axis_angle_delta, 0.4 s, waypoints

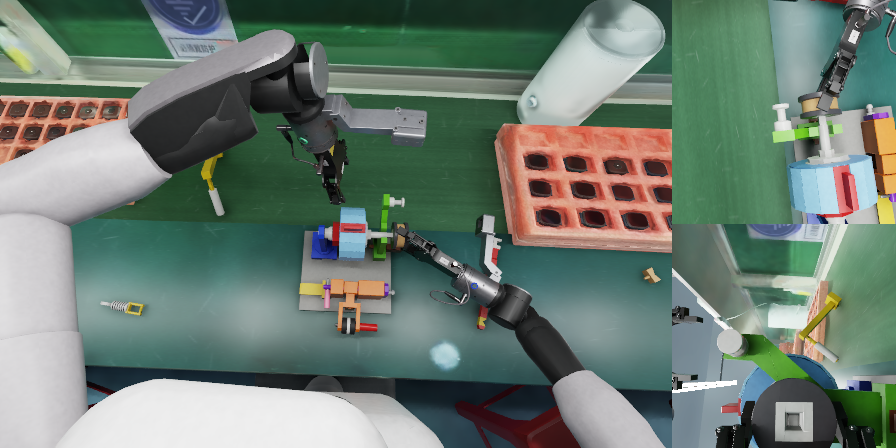R 370 -162 120, 51 86 2, 4 0 -100, 58. L 433 -32 259, 0 -24 -97, -100 9 -2, 69. Camera 142 -32 841, 33 1 -94, 4 -100 0

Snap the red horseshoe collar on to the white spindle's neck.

right position: -0.1 0.8 0.0; rotation: 0.72 0.66 0.21 0.3; gripper: 4.2
left position: 0.0 0.0 0.0; gripper: 7.0
